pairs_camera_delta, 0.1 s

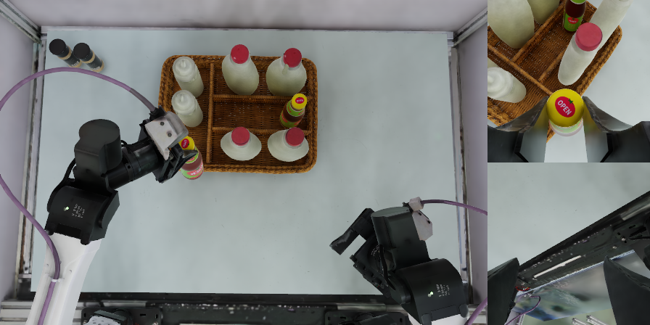R 220 191 771, -4 -1 100, 74 67 3, 84. L -108 -34 733, 74 -40 54, 58 79 -19, 31. Camera 1008, 0 -11 -99

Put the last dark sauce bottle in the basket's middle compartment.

R: position x=+0 y=+0 z=+0 rotation rx=+0.1 ry=+0.0 rz=+0.0 grip=+1 | L: position x=-5 y=-23 z=-35 rotation rx=+6.3 ry=+2.5 rz=-2.9 grip=-11
